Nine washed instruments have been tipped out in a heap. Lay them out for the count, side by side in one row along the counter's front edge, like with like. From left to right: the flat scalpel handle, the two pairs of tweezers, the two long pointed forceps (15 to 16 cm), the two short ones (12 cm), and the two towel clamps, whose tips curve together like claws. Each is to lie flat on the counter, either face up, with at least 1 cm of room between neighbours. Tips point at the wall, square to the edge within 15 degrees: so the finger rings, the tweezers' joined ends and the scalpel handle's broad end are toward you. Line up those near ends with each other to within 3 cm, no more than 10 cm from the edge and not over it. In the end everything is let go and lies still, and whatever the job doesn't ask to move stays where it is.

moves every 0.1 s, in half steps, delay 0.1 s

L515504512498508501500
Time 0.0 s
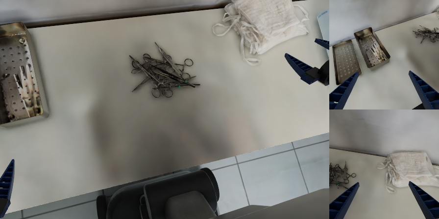C575 R606622315461557572589502546101e633609206 L436624249513561578598502482102e472597154

L529510524493514502500
L561518550486534505485e431468510
L585524569481552509485e394452531
L604532576475570516476
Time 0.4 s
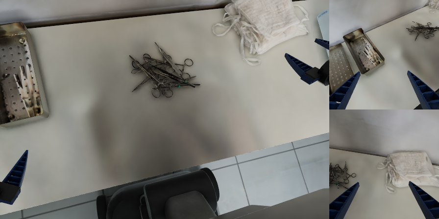C575 R606622315461557572589502546101e633609206 L444627256524567571594503466092e464594159

L604532582474578520483
L601532585476584527475e369438663
L601532585478590534482e393430697
L600536581483592539474
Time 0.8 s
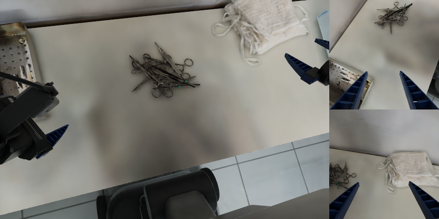C575 R606622315461557572589502546101e633609206 L466634272543582537560505420060e440585184

L597534586489594541483
L602534592498594539478e542490712
L603534594504592538486e564468693
L598540589508586538489
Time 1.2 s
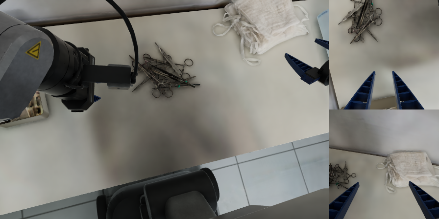C575 R606622315461557572589502546101e633609206 L486643289531595505495507400031e441581225

L597542586513582535495
L594546579515570527500
L588546574515560521500e596484582
L564534555511540513500e569476558
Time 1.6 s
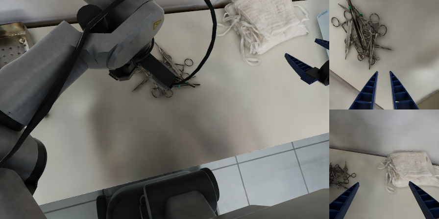C575 R606622315461557572589502546101e633609206 L507654308510599504437509423023e460579252

L540520538508524510500
L516510517503510505500
L507504504
hold
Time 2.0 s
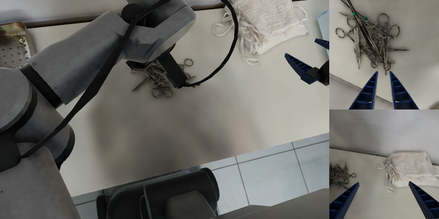C575 R606622315461557572589502546101e633609206 L512656312506600506429509430023e468577258

hold
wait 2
L500514500
L500526500
L499552496
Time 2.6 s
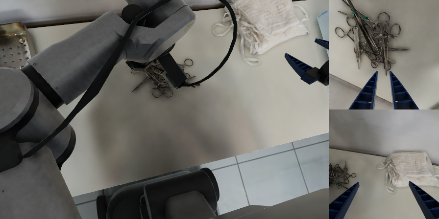C575 R606622315461557572589502546101e633609206 L512658312506600506429509430023e469578258

L501570496502500499500e507516496
L500566494e507512498
L495548495
L501532498
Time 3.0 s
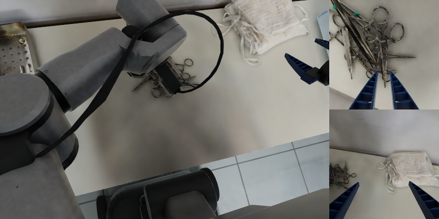C575 R606622315461557572589502546101e633609206 L512670312507599508429510430023e471581257

L501526498
L500514500498500499477
L501506498500500500477
L501500498501500498490
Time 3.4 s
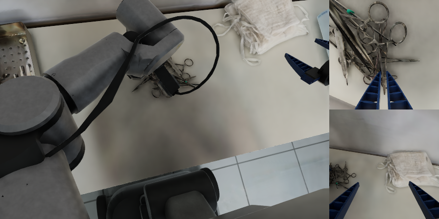C575 R606622315461557572589502546101e633609206 L512673312507599507429510430009e472582257

L501500498501500498493
L496500499500498500493
L500500500500500500493
L500490500
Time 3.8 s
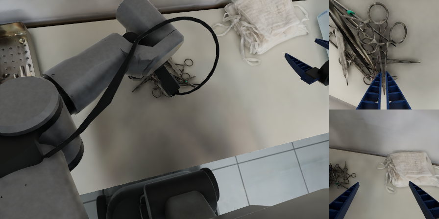C575 R606622315461557572589502546101e633609206 L513673312508599507429511430007e472582257

L498480499
L499458502
L499442502
L501444504
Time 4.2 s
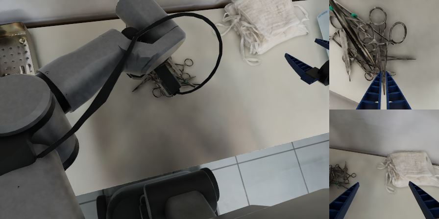C575 R606622315461557572589502546101e633609206 L512668311507599507429510431007e470580257

L499454504e487460511
L499474502e493470511
L497490503
hold
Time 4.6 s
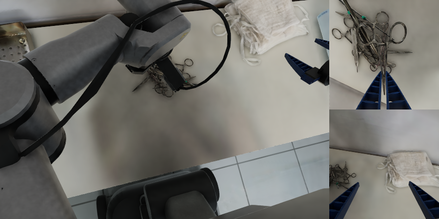C575 R606622315461557572589502546101e633609206 L512661312508599507429510431007e467575258

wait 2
L495498486500502500494
L491498471499506502493
L482502435499516504493
L477502409498524506494
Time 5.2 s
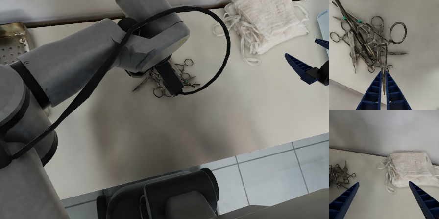C575 R606622315461557572589502546101e633609206 L512660308507599507426510433007e464574257

L468502388498532508493e435476464
L468500380499538510493e438470462
L467506377501542511493
L471510378502542509494
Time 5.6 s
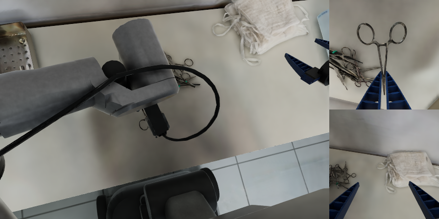C575 R606622315461557572589502546101e633609206 L505660283502600507410505456007e451571248

L472538389500536508494
L475560402500532508494
L486568436499520504494
L494564469498510501493
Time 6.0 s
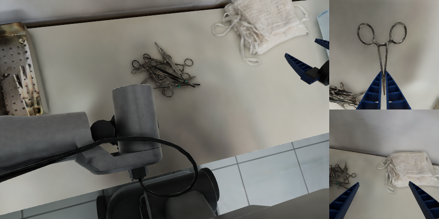C575 R606622315461557572589502546101e633609206 L501668266499600507403501476007e446572242

L498546493
L499530496
L502514499500500500514
L502506499500500500513
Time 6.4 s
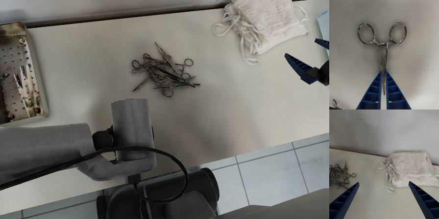C575 R606622315461557572589502546101e633609206 L500676263499600507402500479009e446577240

L502502501500500500510e502494507
Le502494507
hold
hold
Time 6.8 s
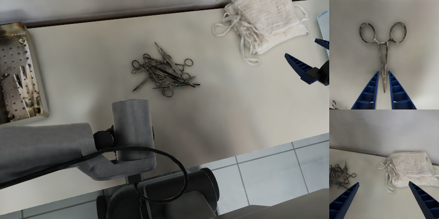C575 R606622315461557572589502546101e633609206 L500676263499600507402500479019e447576241

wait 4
L500484500
L500468500
L509436513499488498500
L518414524497476497500
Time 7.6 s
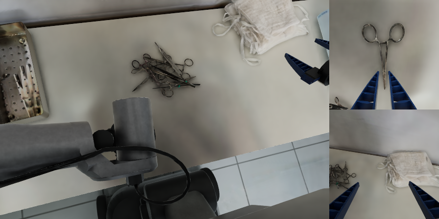C575 R606622315461557572589502546101e633609206 L501672263499600506403500477019e447574242

L546422558495462495500
L569444583492452492500
L583470597493446488500e571492565
L583488599493442488500e575496560
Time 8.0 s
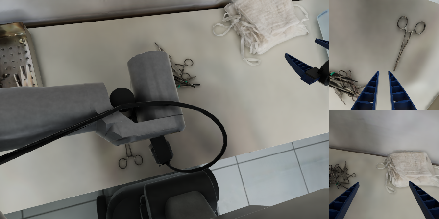C575 R606622315461557572589502546101e633609206 L511659274503600500414502449019e453570250

L581498599493442488500
L585498598495442486500
L579500590497450489500
L573500582497460489500
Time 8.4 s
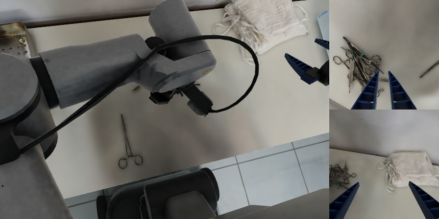C575 R606622315461557572589502546101e633609206 L528659294512599498443505418019e469572260

L552500560498472491500
L535498539499484496500
L516498519501494498500e522488510
L507498506e507488506
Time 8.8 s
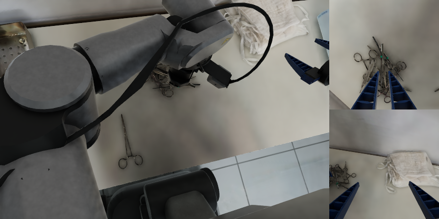C575 R606622315461557572589502546101e633609206 L538659305518598499459507409019e480574263

L495500503
hold
hold
L498516501497500503500
L497534503493502504500
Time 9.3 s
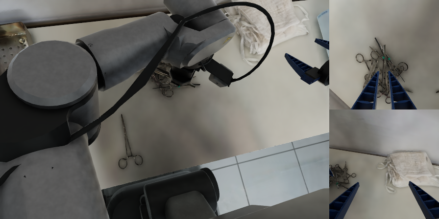C575 R606622315461557572589502546101e633609206 L538659305517598500459507409019e481573264

L500548500491502504505
L501554498491500504505
L503544495493500502500
L503530495
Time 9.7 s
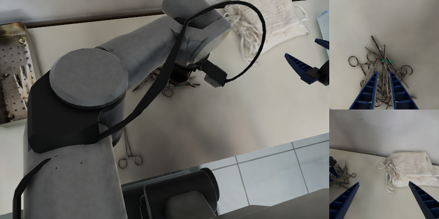C575 R606622315461557572589502546101e633609206 L538668306515599494457501410023e488576264

L501516498500500500477
L501506498500500500477
L501502498500500500489
L501502498500500500491
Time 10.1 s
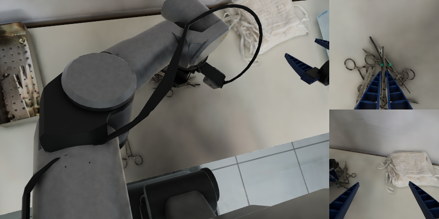C575 R606622315461557572589502546101e633609206 L538671306515599494457501409010e490578264

L501502498500500500491
L501502498500500500491
L510496494
L517490490
L517468492
L512448495e492460514
L506448502e490458514
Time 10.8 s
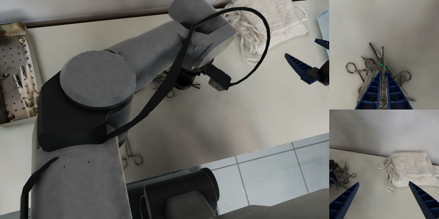C575 R606622315461557572589502546101e633609206 L541667303515599493458500409010e490576264

L498460506
L497480503
L499492502
hold
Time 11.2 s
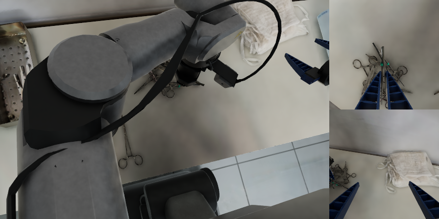C575 R606622315461557572589502546101e633609206 L541661304514599494457500410010e488571266

hold
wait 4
L486498490500504500491
L471498476499508502491
L437502450501516502491
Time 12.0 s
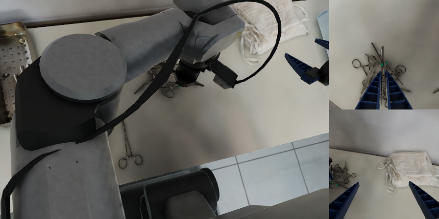C575 R606622315461557572589502546101e634608206 L540660302514599494456501410010e484570265

Re522486494 L414502429503526503491
Re525484492 L394504415505534505491
R501504496 L395502412507540504491
R482508497496492499495 L392502409507542504491
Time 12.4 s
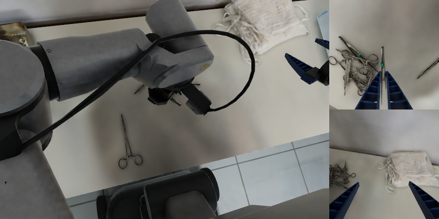C575 R606622315461557572588502547101e637607207 L520660286510599495435503424010e463566257

R468516497493484496495 L392502409508544502491
R433532496484462490480 L394502409508544502491
R406548493478442484482 L393502407508542502491
R391554495476424473467e582446657 L395504407506542500491
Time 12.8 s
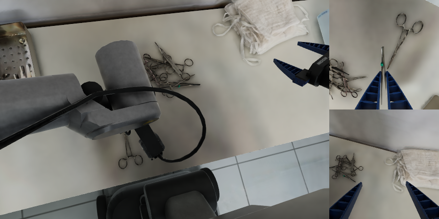C575 R596628313451566558578503563085e641605216 L500660271508600499416506446010e445561244

R389560495476414465476e562428691 L393506405506540500491e425468378
R402564494483410456466 L400530411506536502491e443482383
R406562495487410455478 L407552415504530499491
R403566499496412455474e417454670 L441566441501518498491
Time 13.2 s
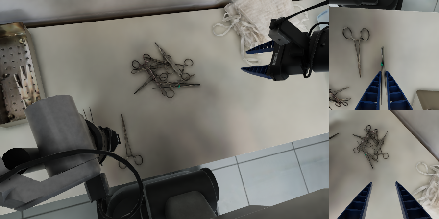C575 R572643310452587508519502598037e643595253 L478665252509600503403509477010e431556223

R402570502502414455484e387456648 L469574469498508501491
R413578499509422459492 L496556491
R419578501513432466500 L500536494
R445562497508458477500 L501516498500500500514
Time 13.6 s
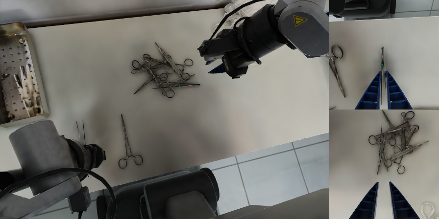C575 R555656309476597492466500594021e624591276 L474675249508600502402508480010e430559219

R466542501506478487500e452476531 L501506496500500500513
R492524506504494493500e488476520 L501504496500500500510
R510512509 L501502496
R512508508
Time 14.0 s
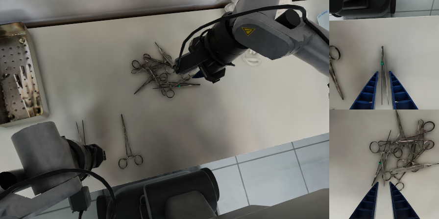C575 R547662309486599492450500587021e613588281 L474676249508600502402508480022e430560219

R513508506
R513506506
R510506503
R504504499
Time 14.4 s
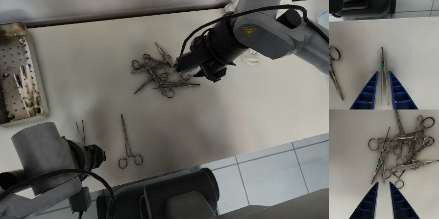C575 R548662309486599493452500588021e613588281 L474676248508600502402508480021e430560219

hold
hold
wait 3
R498516499 L500484500
R496532499 L500468500
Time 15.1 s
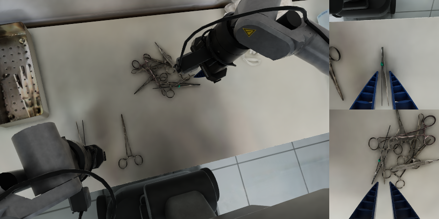C575 R549664310486599493452499588021e613589281 L474675248508600502402508480022e430558218

R495546495 L494440507501500504500
R493552494e488496505 L493418511499500510500
R495542495e493488511 L494434521499500510500
R501526502 L496460530500500506500
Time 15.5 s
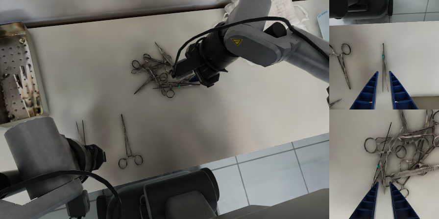C575 R547672308486599492452500588021e612590281 L474664248504600500402504480022e429553218

R499510502500500500479 L495482519
R498502499500498500479 L497494510
R498500499500498500491 L497498503
L497498503
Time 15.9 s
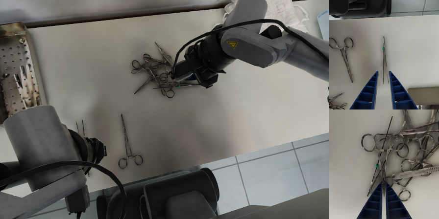C575 R548675309486599493452500588005e611589281 L474661251502600500402502480022e430551219

L497498503
L497498503
R498490499 L497500503
R498480499
R498464501
R499452504e515462521
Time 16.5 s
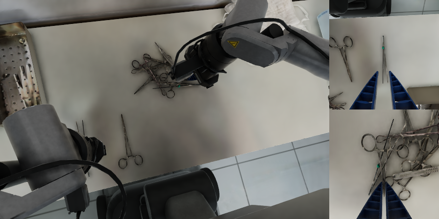C575 R548671308487599492452501588005e612587282 L473661251502600500402502480022e430551219

R499454504e514456525
R502462507
R501478504
R499492502
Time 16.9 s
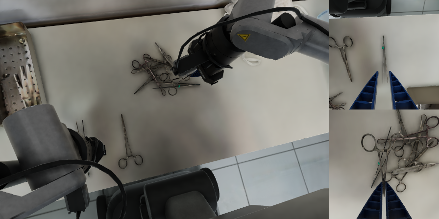C575 R548664308487599492452500587005e614582285 L473661251502600500402502480022e430551219

hold
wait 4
R512498487500488500496
R522498471501476498496
R544500446503446495496
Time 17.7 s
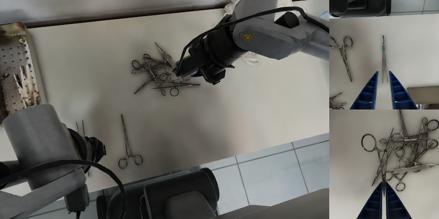C575 R549664307487599492447500585005e615581285 L473661251502600500402502480022e430551219

R554500430506420493496e545468504
R562504424508406494496e545462504
R561504427510400494496
R562516424511400497496
